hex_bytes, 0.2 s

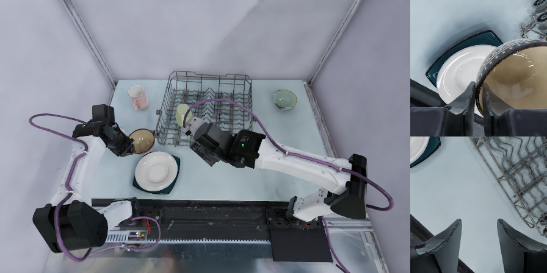R 2 638 320, -39 74 55, 63 -21 74, 41. L -308 696 352, -8 93 35, 67 -21 71, 6. Camera 855, -2 86 51, 100 2 0

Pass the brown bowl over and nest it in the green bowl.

7F68617CD80579E8F18017248E37D57907B8911FFF
